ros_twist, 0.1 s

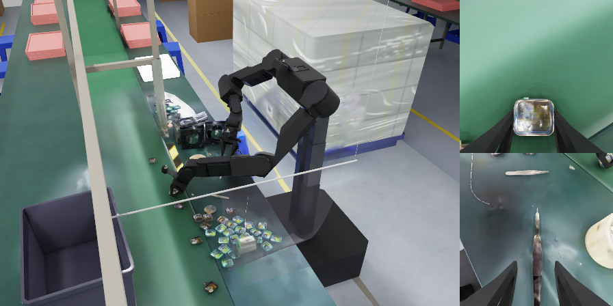R 318 -73 79, 42 55 -72, 80 -60 0, 41. L 616 32 16, 43 -25 -86, -50 -86 0, 42. Camera 869 1485 1225, -28 -78 -56, -94 34 0

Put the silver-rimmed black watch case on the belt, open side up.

right_twist: {linear: {x: 0.000, y: 0.000, z: 0.000}, angular: {x: 0.00, y: 0.00, z: 0.00}}
right_gripper: {position: 0.042}
left_twist: {linear: {x: -0.002, y: -0.001, z: 0.005}, angular: {x: 0.00, y: 0.00, z: 0.00}}
left_gripper: {position: 0.032}
